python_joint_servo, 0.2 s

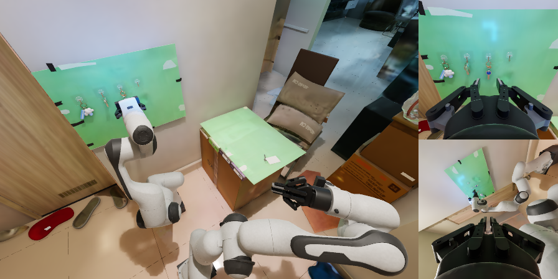R joints -27 14 -8 -63 126 17 18, 314 -291 955, -66 75 -6, -31 -34 -89, 11. L joints 69 -76 -1 -108 22 108 -58, -34 378 1022, -2 98 -21, 100 2 0, 43. Camera -40 -421 1512, 35 60 -72, 86 -50 0
right.servo_j([-0.476, 0.251, -0.141, -1.098, 2.191, 0.297, 0.307])
right.gripper.move(0.011)
left.servo_j([1.211, -1.323, -0.010, -1.894, 0.389, 1.888, -1.009])
left.gripper.move(0.043)

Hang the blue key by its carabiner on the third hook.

left.servo_j([1.205, -1.342, -0.007, -1.916, 0.381, 1.896, -0.997])
left.gripper.move(0.042)
